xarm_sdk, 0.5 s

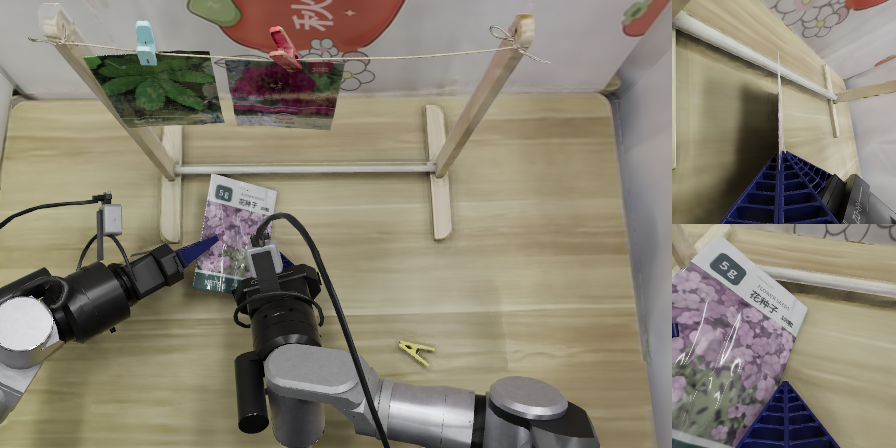R 386 15 10, 78 14 -61, 19 -98 1, 0. L 401 101 57, 51 -74 -44, -11 -56 82, 2. Camera 215 -70 954, 21 -2 -98, -7 -100 0
right.set_servo_cartesian([385.6, 14.9, 9.7, 178.8, -52.1, 11.9])
right.set_gripper_position(0)
left.set_servo_cartesian([401.5, 101.4, 57.0, 118.0, -21.9, 23.5])
left.set_gripper_position(19)

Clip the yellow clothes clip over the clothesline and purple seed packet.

right.set_servo_cartesian([358.7, -2.9, 45.9, 200.9, -39.9, -12.0])
right.set_gripper_position(123)
left.set_servo_cartesian([394.3, 94.8, 77.6, 122.1, -21.1, 21.0])
left.set_gripper_position(0)
